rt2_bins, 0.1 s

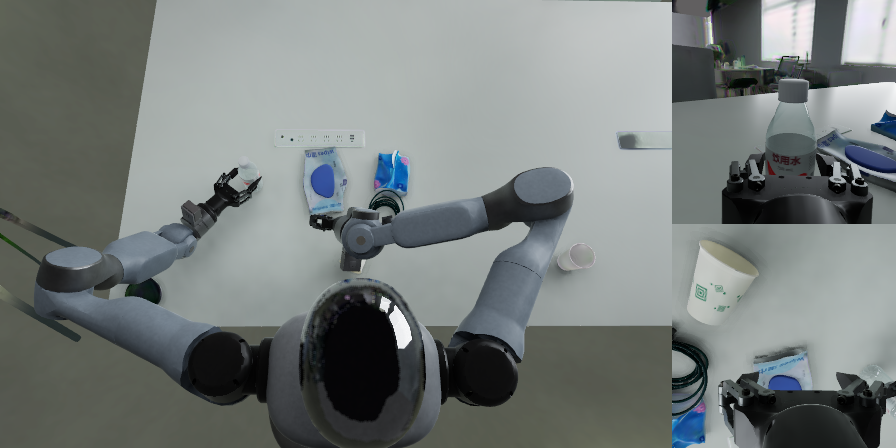R 386 46 124, 43 26 -86, -5 96 27, 93. L 538 281 85, 78 -59 -21, -60 -80 1, 63. Camera 28 31 1227, 30 0 -96, 1 -100 1

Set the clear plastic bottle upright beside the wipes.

0 120 118 123 125 145 117 22 127 129 127 129 128 128 118
